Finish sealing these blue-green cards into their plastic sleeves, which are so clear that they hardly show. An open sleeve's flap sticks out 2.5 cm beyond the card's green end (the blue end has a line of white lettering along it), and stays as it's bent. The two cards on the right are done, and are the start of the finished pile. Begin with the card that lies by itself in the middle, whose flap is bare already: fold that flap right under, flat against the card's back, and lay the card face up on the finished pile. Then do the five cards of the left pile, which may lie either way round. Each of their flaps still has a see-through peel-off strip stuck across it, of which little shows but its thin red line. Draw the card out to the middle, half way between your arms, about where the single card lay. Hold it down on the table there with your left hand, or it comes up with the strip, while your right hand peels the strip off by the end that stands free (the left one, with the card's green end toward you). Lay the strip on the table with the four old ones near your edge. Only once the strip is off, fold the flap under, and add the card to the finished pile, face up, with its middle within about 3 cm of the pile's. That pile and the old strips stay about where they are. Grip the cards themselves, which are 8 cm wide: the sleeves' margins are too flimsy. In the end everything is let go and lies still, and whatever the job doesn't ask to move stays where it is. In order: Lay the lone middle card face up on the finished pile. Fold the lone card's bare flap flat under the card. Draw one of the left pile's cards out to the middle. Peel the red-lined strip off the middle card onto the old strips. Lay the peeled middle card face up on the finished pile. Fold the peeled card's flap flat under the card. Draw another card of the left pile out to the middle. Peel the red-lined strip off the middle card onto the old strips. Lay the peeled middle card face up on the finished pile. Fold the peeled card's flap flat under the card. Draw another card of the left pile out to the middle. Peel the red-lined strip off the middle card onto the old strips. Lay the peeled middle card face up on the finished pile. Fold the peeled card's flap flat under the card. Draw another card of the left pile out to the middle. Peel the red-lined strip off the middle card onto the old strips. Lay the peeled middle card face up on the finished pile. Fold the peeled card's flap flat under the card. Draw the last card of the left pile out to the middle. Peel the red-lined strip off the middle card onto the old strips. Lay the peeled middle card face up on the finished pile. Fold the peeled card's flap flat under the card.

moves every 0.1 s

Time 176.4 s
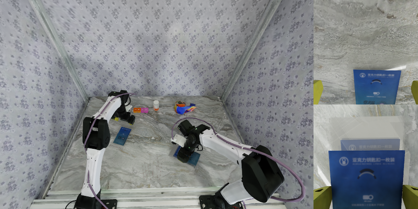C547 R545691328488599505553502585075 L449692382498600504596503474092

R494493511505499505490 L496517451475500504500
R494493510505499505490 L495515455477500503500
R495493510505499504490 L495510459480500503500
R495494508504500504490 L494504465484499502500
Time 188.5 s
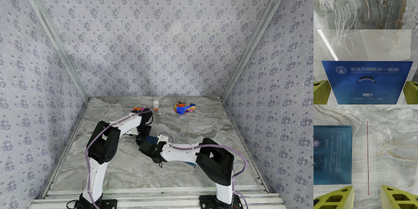C547 R513700338514582556597500477028 L488703355515599496522501598074

R504512498 L498502498
R505510498 L498502498
R505509498 L498502498
R505509498 L498502498
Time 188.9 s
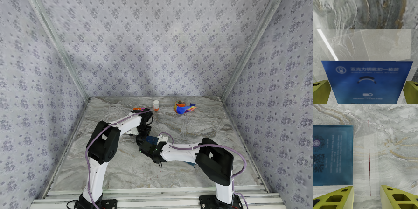C547 R513701338513582556597500477028 L488703355515599496522501598074

R506509497 L498502498
R505507498 L498502498
R503504499 L498502498
R502504498 L498502498
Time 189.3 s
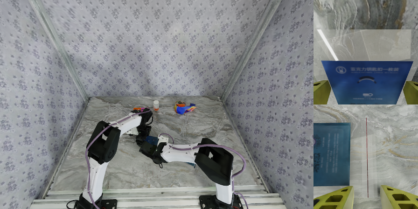C547 R514702338513581557597500477028 L488703355515599496522501598075

R502504497 L498502498
R502503497 L498502498
R502503497 L498502498
R502503497 L498502498
R501503497 L498502498
R501503497 L498502498
R501503497 L498502498
R501503497 L498502498
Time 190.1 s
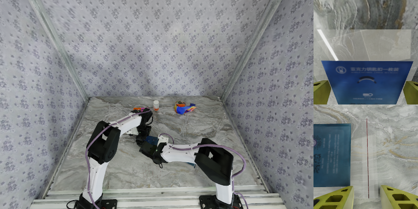C547 R514702338513581557597501477028 L488703355515599496522501598075

R501503497498500499472 L498502498
R501503497499500499472 L498502498
R501503498498500499489 L498502498
R501503498498500500492 L499502498
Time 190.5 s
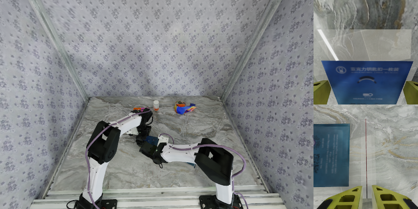C547 R514702338514581557597500476009 L488703355515599496522501598075

R501503498498500500492 L499502498
R500503497498499500492 L499502498
R500503497 L499502498
R501503498 L499502498
R501502498 L499502498
R501502498 L499501498
R501502498 L499501498
R501502498 L499501498
R501502498 L499501498
R501502498 L499501498
R501502498 L499501498
R501502498 L499501498
R501502498 L499501498
R501502498 L499501498
R501502498 L499501498
R501499499 L499501498
R501497499 L499501498
R502489504501500499491 L499501498
R503481508 L499501498
R505470516504500499491 L499501498
R506458523506500499491 L499501499
R508447532509500498491 L499501498
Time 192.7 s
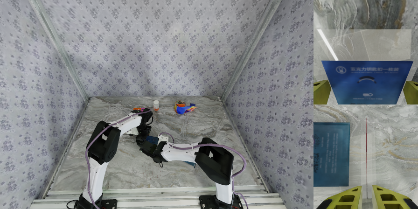C547 R514702339514583555598498478010 L488703355515599496521501598075

R509435540513501498491 L499501499
R510428541516501499491 L498501498
R510425539517502500491 L498501498
R507431513512499499491 L498501498
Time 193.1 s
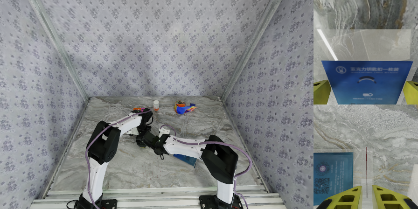C547 R516693346514581558597499478010 L488703355515599496521501598074

R505437492507497499491 L499501499
R503448464500495501491 L499501499
R499456444494494503491 L499501499
R496464428489494505491 L499501499
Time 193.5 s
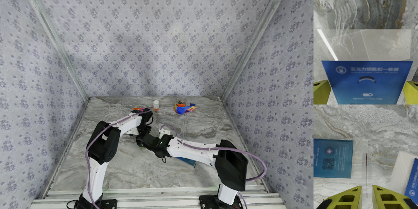C547 R516685338512582555598498482010 L488703355515599496521501598074

R500473421485495505491
R505481429486497503491 L499499499
R507485439487498503491 L499498499
R507491457492500503491 L499496499
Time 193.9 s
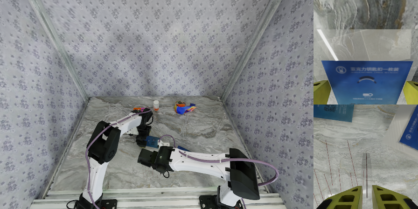C547 R513683314506591541600498491010 L488703355514599496522501598074

R506496469496501503491 L499495499
R504504476500502503491 L499495499
R501509478502502504491 L499495499
R496511482504501505491 L499495500500499500514
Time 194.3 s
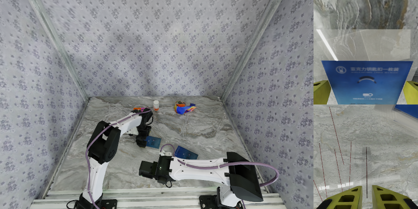C547 R517690302510594534599493491010 L488703354514599494522502598076

R490511486505501508491 L500495500500499500505
R486507493505502509491 L501496502501499499516
R486504498505502508491 L502496506503499498510
R485498503505501507491 L502497507503498498508
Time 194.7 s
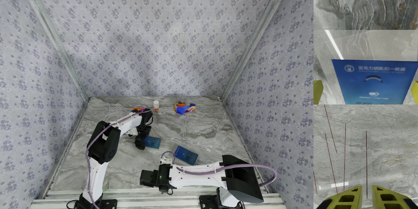C547 R517696298509594534599494490010 L487702352513599491523506597091

R487494504505501506491 L503497509504498498500
R488491505505500506491 L503497509504498498500
R490490505505500505491 L504497509504498498500
R491490505505499505491 L504497509504498498500
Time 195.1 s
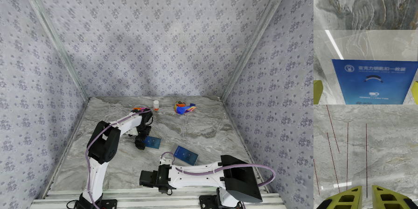C547 R516696298508594534599496489010 L487702352513599491523506597092

R491490505504499505491 L503497509504498498500
R492491505504499504491 L503497509504498498500
R494491505504500504491 L504497509504498498500
R495491505504500503491 L503497509504498498500
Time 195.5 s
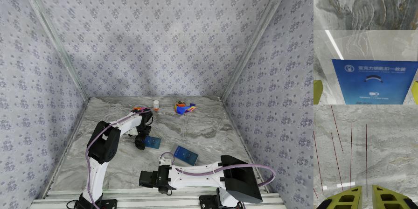C547 R515696298506593535599497490010 L487702352512599491523506597092

R496491504503500503491 L503497509504498498500
R496492503502500502491 L503497509504498498500
R496493502 L504497509505498498500
R497495501 L503497509504498498500
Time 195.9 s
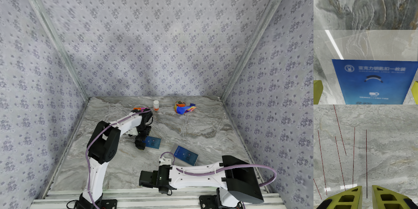C547 R515695299505593537599499490010 L487702352512599491523506597092

R498496501 L503497509504498498500
R499497500 L503498509504499498500
L504498508504499498500
L504498507504499498500
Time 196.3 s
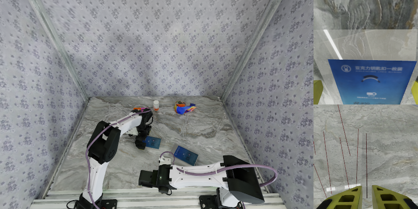C547 R514694299504593538599500490010 L487703353513599492522505597092

L503497505503499498500
R502501500 L502497503
R502501500 L501497502
R502501499 L501497500
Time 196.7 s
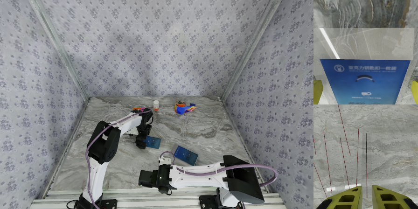C547 R514694299503593538599500490010 L488703354514599494521503598092

R502501499 L500497500
R502501500 L500497499
R502501500 L500497499
R502501500 L500497499
R502501499 L500497499
R502501500 L500497499
L500497499
L500497499
R502504498 L501492501
R501507498 L503488503
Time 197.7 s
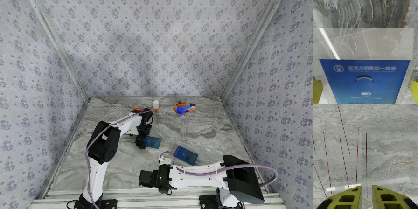C547 R514694299504593538599500490010 L488703354514599495521502598092

R501513496 L503473504
R501519494 L504458506
R501520494 L500445506502506503500
R500519495 L494438501502512507500
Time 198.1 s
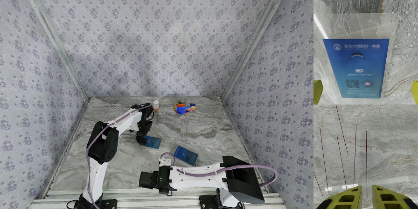C547 R514695298504593538600500490010 L489692357514599496522500597092

R498516497500501500515 L482445496504525515500
R498515498500501501515 L473454492506536521500
R499513498500500500513 L466471489511548527500
R499510498 L462478490516555529500
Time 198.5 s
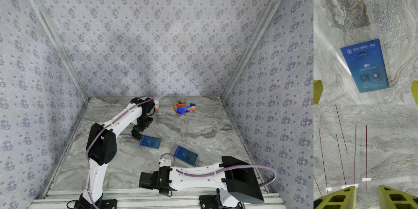C547 R514696298504593538599500490023 L484682357500600500545500589092

R499497498 L460483495523560528500
R498486498 L462485505529562525500
R496476504500496500500 L467487516536563519500
R494468510499492500500 L473486525540564514500
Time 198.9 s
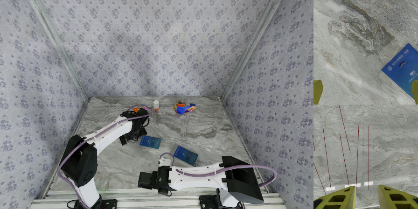C547 R513693298503593538600500491024 L468682346484595525590503543092

R490471527498479500507 L477482531544564507500
R487477541497468499507 L480477537546563502500
R480486559496454498524 L487473540545558497500
R466491568494441500521 L498470538542556494500
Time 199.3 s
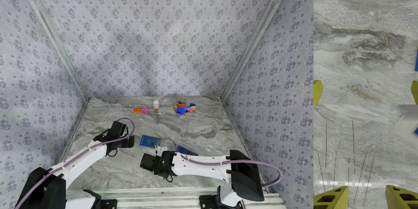C547 R513688309500594535599496510040 L454685345502585553600499499092

R453494574494432502537 L510468535536547494500
R447499576494426502527 L516467529531539494500
R447505573495424501528 L520467524525528496500
R449507571495424501515 L519469520520519497500
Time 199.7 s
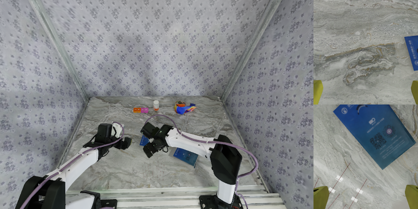C547 R503687334486596523579497561083 L452684350526573563594495466092

R459512556496434501509 L515472517516512498500
R471519537495444500500 L511475515513508498500
R485523511494460499500 L508477514512507498500
R491523500494472500500 L508478514511506498500
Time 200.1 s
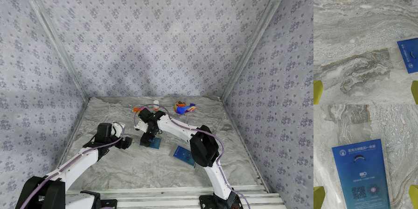C547 R492691354478597512535496594092 L455682351532569565591497459092

R494517494495483501500 L506480513510504498500
R494510497496490503500 L504484511508502499500
R494508499496494503500 L502487509506501499500
R495507499496496503500 L501491506503500500500
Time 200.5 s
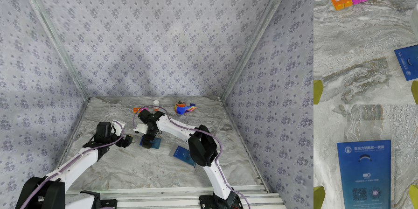C547 R492693353478597509526497596092 L456679353535564568590498456092

R495507499496497503500 L500494504
R495507500496497503500 L499495503
R495507500496497503500 L499497502
R496506500496498503500
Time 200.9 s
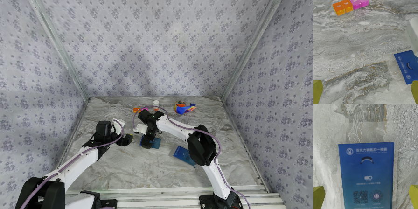C547 R491694352477597507524498597092 L456677354535563570590499456092

R498503500498499502500 L499502499
R498499500 L499503499
R498498500 L499503499
R498499501 L499503499
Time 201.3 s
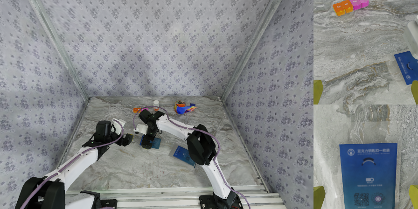C547 R491695352476597505524501597092 L457676354535562570590499456092

R498499501 L499503499
R499499501 L499503499
R499499501 L499503499
L499502499
L499502499
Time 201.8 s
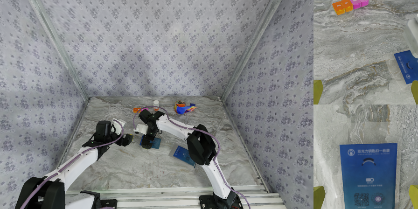C547 R491695352476597505524501597092 L456677354535563569590499456092

hold
hold
hold
hold
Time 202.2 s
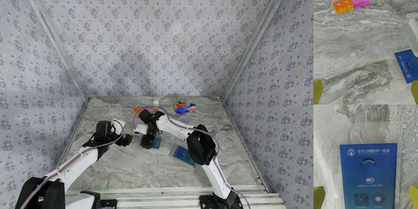C547 R491695352476597505524501597092 L456677354535563569590499456092

R500502501
R500505501
R500511503
R500518504
R500522505
R501526504
R502526502
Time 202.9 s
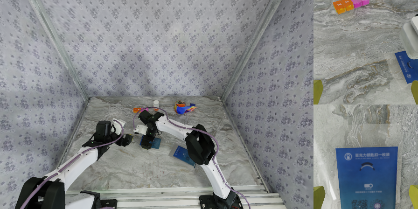C547 R490698353475597505524501597092 L456677354534563569590499456092

R503523502
R503518502
R502515502
R503513502
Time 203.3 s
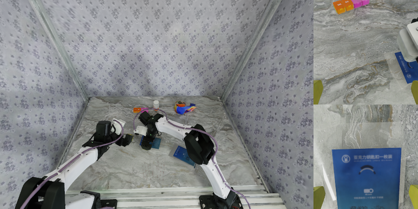C547 R490700353475597505524501597092 L456677354534563569590499456092

R503513501
R504513501
R504513500
R504511501
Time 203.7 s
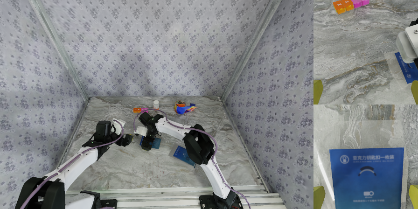C547 R490702353475597505523501597092 L456677354534563569590499456092

R503507501
R501503501
R502503500
R502503499
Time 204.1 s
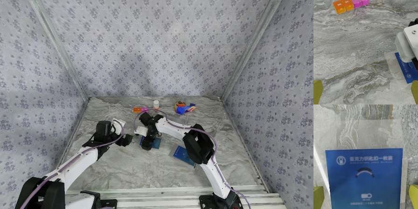C547 R490703354475597506524500597092 L456677354534563569590499456092

R502503499
R502503499
R502503499
R502503499
R502503499
R502503499
R502503499
R502502499499499499484
R502502499499499499484
R502502498499499499491
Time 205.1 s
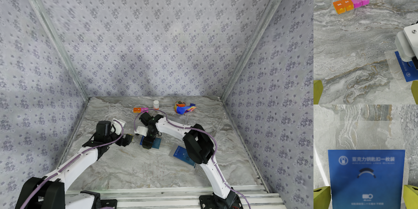C547 R490703354475597506523500597077 L456677354534563569590499456092

R502502498
R502502498
R501502498
R501502498499500499488
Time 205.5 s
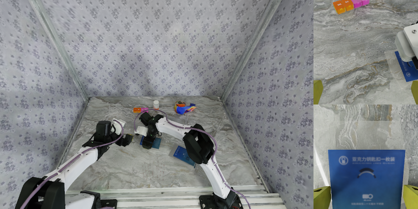C547 R490703354475597506523500597077 L456677354534563569590499456092

R501502499499500499488
R501502499500500499490
R501502499500500499490
R501502499499500499490
R501502499
R501502499
R501498499
R501495499
R502486499500503499490 L503499497501500499500
R503477499499505499490 L505497495
R507465498499516498490 L515497485503500498496
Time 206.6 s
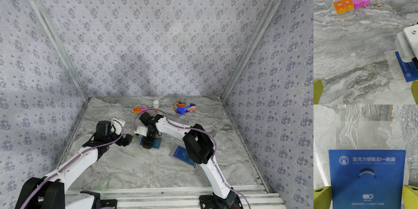C547 R491703353476597504524501597075 L457676354534563570590499456092

R510453498499527498490 L525496475505500498500
R513448500500543498490 L538499461506500497477
R515443502501555498490 L543499456508498496480
R517444503503564499490 L545499454510496495460
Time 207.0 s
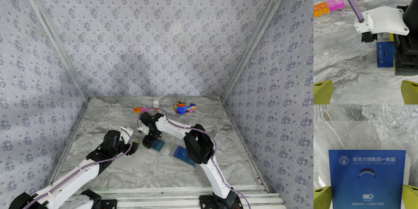C547 R497701352488599505558503581075 L472676340541559570586500449063

R518445503504569499490 L543498456511493494467
R517447503505572501490 L538498461511490493460
R516449503505573502490 L534496466511488493471
R516451503505572503490 L524495479510486493472
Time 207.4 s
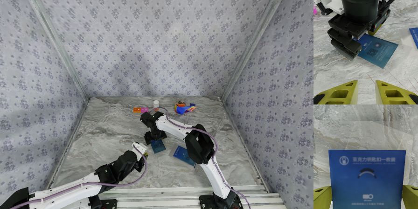C547 R504700352500600506593498537075 L488676324546552572584501445015

R517453503505572503490 L517496490509486493485
R515455503505563504490 L507499505506487495500
R515458504505555504490 L503497513505489496500
R511461506506540504490 L501494515504492496500
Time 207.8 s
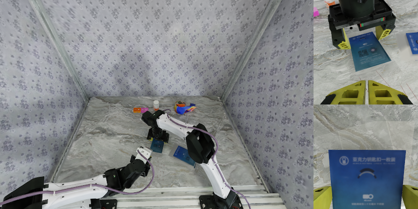C547 R509698351506600503598495479075 L494677321542548577587502452000

R506461506506528504490 L503492513503495496500
R501461505507517505490 L503490510503497496500
R499461505507511505490 L503490509503497496500
R498462504507507504490 L502493506503498497500
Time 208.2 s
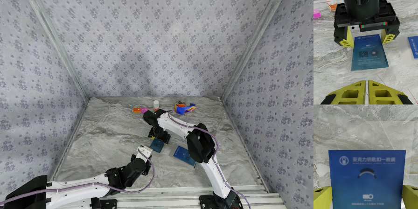C547 R511697351508600502591494460075 L494677323541546579588501453000

R498462504507505504490 L502494505502498498500
R498462505507504504490 L501495505502498498500
R498463505507504505490 L501495505502498499500
R498465505507503504490 L501495505502498499500
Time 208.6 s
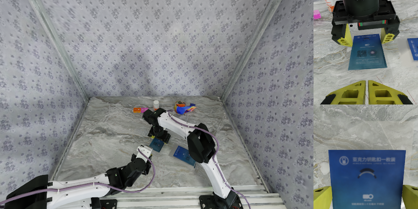C547 R510694351507600503590495457075 L495676323541545579589501454000

R499470503506502504490 L500496504
R500479503505501503490 L500497502
R500490501
hold
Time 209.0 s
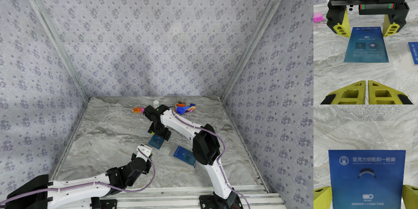C547 R510686352503600509589501455075 L495675324540544580589501455000

R500506499
R500506499
R500506499
R500506499
R500506499
R500506499
R500505500
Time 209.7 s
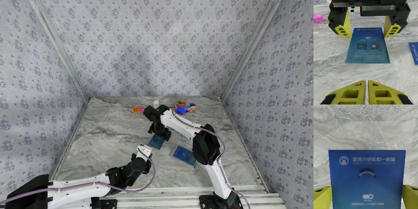C547 R510687352504600508589500455075 L495675324540544581589501455000

R499504501
R498503501
R498503501
R499503501 L502501503
R499503501 L503500507
